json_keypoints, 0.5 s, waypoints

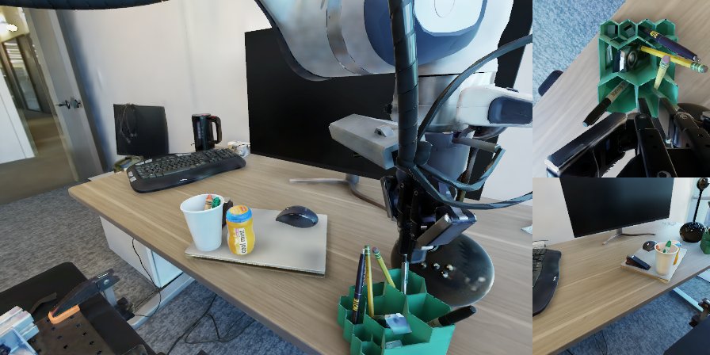R 597 -288 158, -1 -3 -100, 68 73 -3, 17. Camera 258 -328 383, 70 61 -37, 64 -77 -3
{"arm": {"points": [598.9, -284.2, 277.7, 584.6, -301.3, 158.3, 609.7, -274.2, 157.2]}}

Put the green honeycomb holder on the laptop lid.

{"arm": {"points": [600.9, -303.6, 255.3, 588.7, -316.9, 135.2, 613.9, -289.9, 135.4]}}
